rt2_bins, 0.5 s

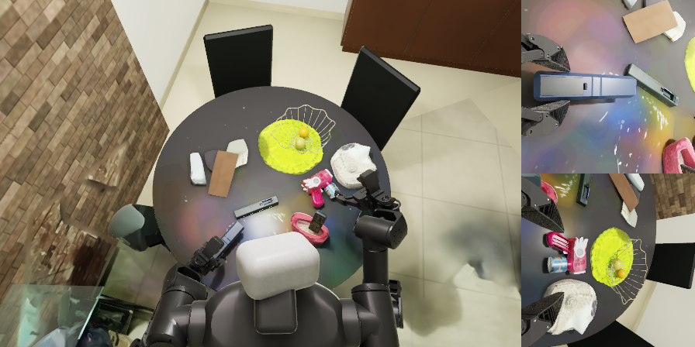R 492 -304 239, 69 29 -66, 47 -87 10, 92. L 287 201 60, 49 -25 -83, -64 -75 -16, 47. Camera -19 25 1364, 45 0 -89, -1 -100 0

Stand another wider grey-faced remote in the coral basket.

0 139 179 101 106 151 190 0 149 107 152 165 101 69 245
